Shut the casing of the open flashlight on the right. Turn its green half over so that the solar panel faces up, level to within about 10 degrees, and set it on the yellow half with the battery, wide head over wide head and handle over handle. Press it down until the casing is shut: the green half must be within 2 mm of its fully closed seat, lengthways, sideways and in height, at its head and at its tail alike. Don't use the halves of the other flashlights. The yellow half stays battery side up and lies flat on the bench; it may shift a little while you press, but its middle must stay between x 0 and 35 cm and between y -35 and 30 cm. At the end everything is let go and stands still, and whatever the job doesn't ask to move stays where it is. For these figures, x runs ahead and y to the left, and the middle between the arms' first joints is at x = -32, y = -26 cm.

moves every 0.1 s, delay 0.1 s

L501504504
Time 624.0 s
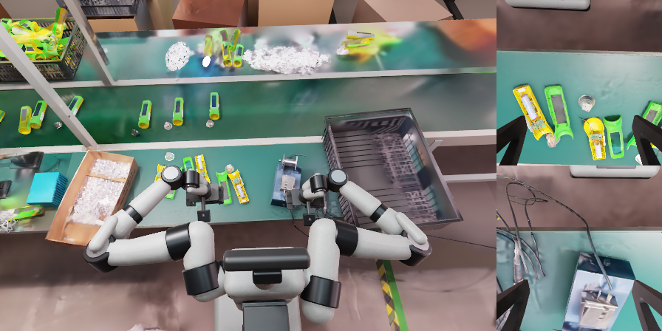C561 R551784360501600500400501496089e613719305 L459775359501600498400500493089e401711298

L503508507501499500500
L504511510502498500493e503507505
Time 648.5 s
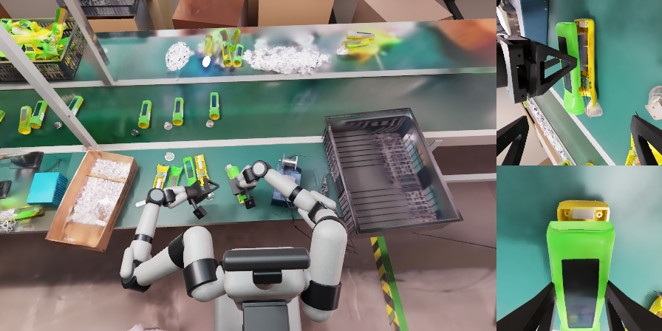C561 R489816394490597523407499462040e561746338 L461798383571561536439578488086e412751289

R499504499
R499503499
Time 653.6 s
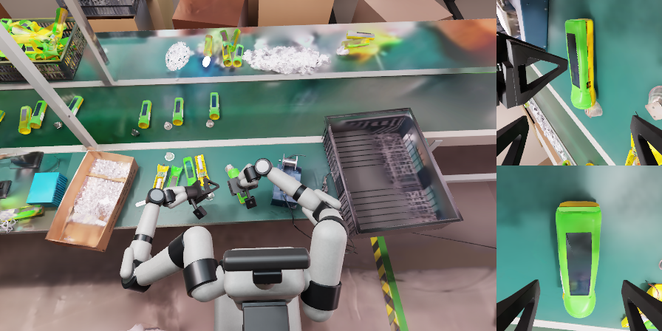C561 R490808391490597521407498463071e565744338 L461798383571561536439578488086e412751289

R501486497
R501487497
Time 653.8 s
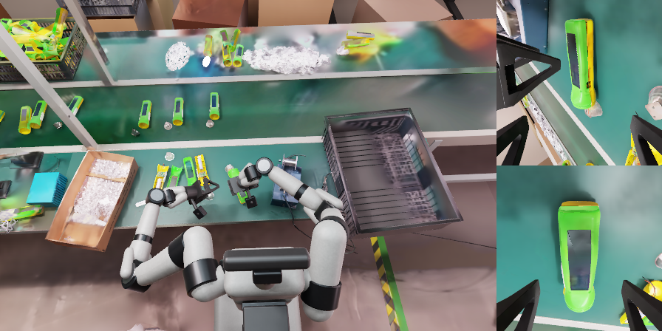C561 R491806391490597521407498463071e566743338 L461798383571561536439578488086e412751289

R500490498
R500494499
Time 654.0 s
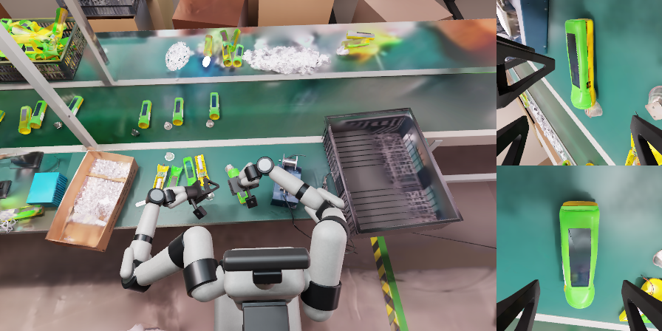C561 R491804391490597521407498463071e567743338 L461798383571561536439578488086e412751289

R499497499
R498497499
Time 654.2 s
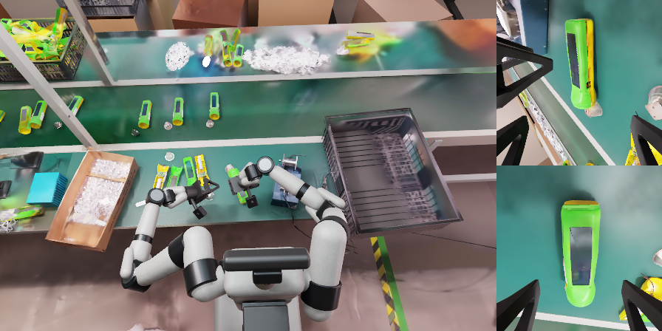C561 R491804391490597521407499463071e567743338 L461798383571561536439578488086e412751289

R498497499
R499497499
R499497500
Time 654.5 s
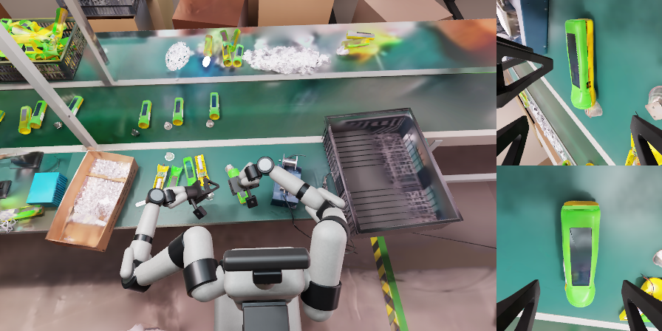C561 R491804390490597521407498463071e568742338 L461798383571561536439578488086e412751289

hold
hold
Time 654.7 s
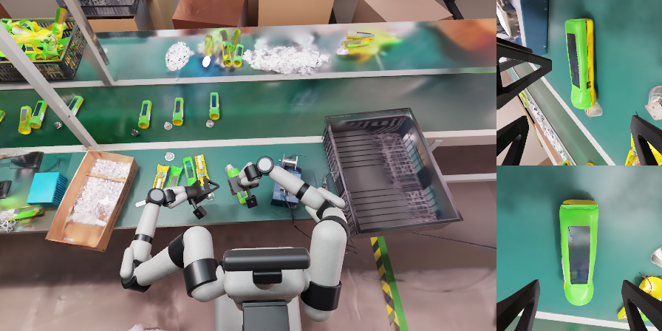C561 R491803390490597521407498463071e568742338 L461798383571561536439578488086e412751289

hold
hold
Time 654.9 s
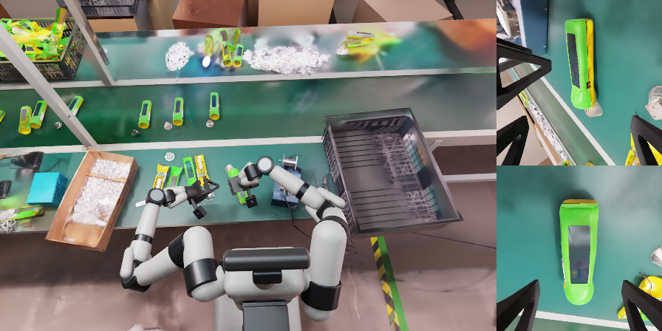C561 R491803390490597521407498462071e568742338 L461798383571561536439578488086e412751289

hold
hold
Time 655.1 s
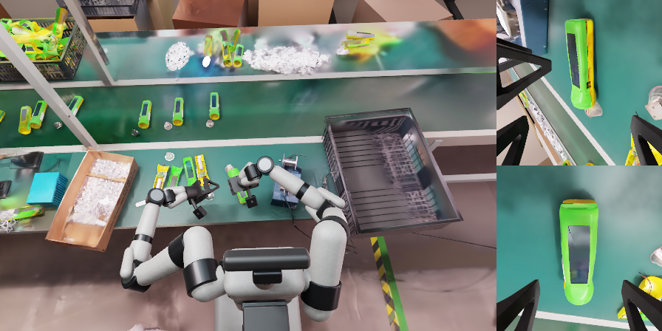C561 R491803390490597521407498462071e568742338 L461798383571561536439578488086e412751289

hold
hold
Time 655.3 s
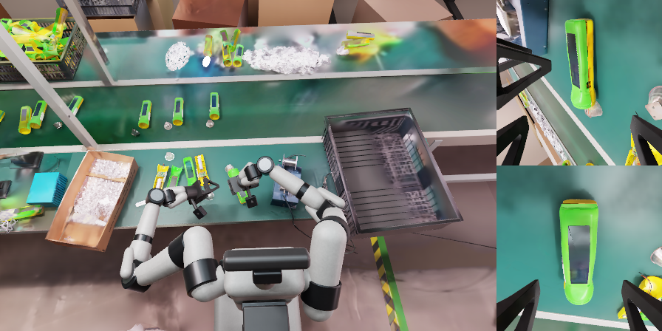C561 R491803390490597521407498462071e568742338 L461798383571561536439578488086e412751289

hold
hold
